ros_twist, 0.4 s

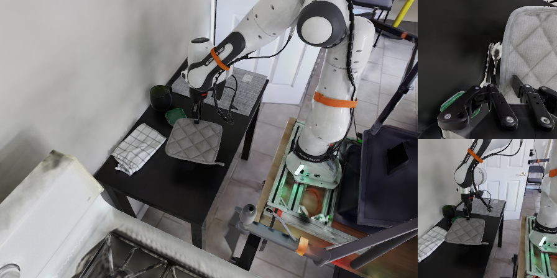R 471 36 127, -5 21 -98, -23 95 21, 29. Camera 99 758 1043, 25 -56 -79, -91 -42 1

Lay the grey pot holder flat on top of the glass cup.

twist: {linear: {x: 0.001, y: -0.005, z: 0.052}, angular: {x: 0.00, y: 0.00, z: 0.00}}
gripper: {position: 0.084}
